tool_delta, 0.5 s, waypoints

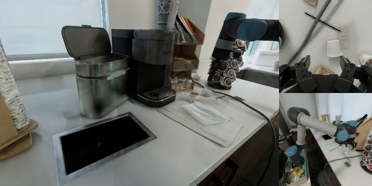R 399 213 708, -7 99 10, -56 4 -83, 62. Camera 320, 2 41 91, 100 -4 0

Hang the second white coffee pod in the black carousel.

R478530528493511480499
